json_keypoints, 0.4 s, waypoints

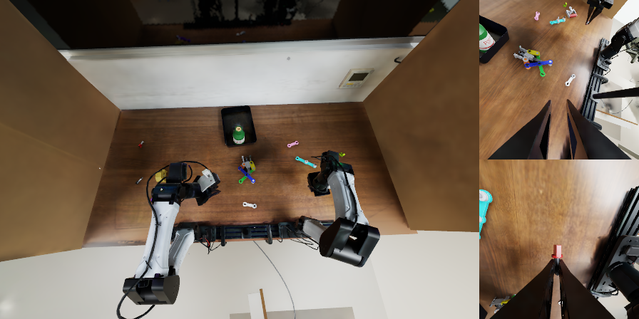R 181 -317 108, -9 -3 -100, -99 -10 9, 8. L 173 126 202, 15 -70 -70, -88 -42 23, 22. Camera 28 26 910, 37 0 -93, -4 -100 -1
{"right": {"points": [192.3, -312.6, 227.0, 195.3, -315.4, 106.2, 167.6, -318.1, 108.8]}, "left": {"points": [155.2, 209.4, 286.1, 154.6, 116.9, 206.8, 191.5, 134.5, 197.1]}}

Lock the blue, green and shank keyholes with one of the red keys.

{"right": {"points": [174.2, -269.1, 232.9, 191.7, -248.8, 115.5, 175.0, -259.5, 112.9]}, "left": {"points": [154.7, 209.3, 286.1, 153.9, 116.4, 207.2, 191.3, 134.3, 197.3]}}
